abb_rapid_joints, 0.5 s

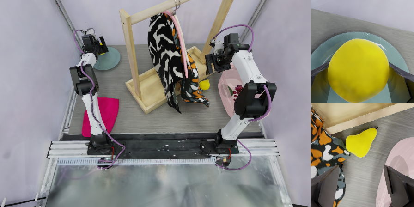R joints -2 99 90 -54 -10 -15, 395 -292 162, 45 17 -88, 28 -96 -4, 69. L joints 12 141 114 1 8 -8, 665 416 83, 90 5 -44, 14 -97 18, 75. Camera -193 33 902, 46 1 -89, 0 -100 -1
T_ROB_R: MoveAbsJ [-2.0,99.4,90.3,-54.1,-10.4,-14.8], vmax, fine, tool0;
T_ROB_R: g_MoveTo 69.3;
T_ROB_L: MoveAbsJ [11.8,141.4,114.5,0.9,7.5,-8.0], vmax, fine, tool0;
T_ROB_L: g_MoveTo 75.4;

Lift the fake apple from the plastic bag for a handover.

T_ROB_R: MoveAbsJ [-1.3,102.3,93.0,-53.9,-10.5,-12.8], vmax, fine, tool0;
T_ROB_R: g_MoveTo 68.6;
T_ROB_L: MoveAbsJ [11.3,144.4,117.8,3.5,5.3,-7.3], vmax, fine, tool0;
T_ROB_L: g_MoveTo 35.1;
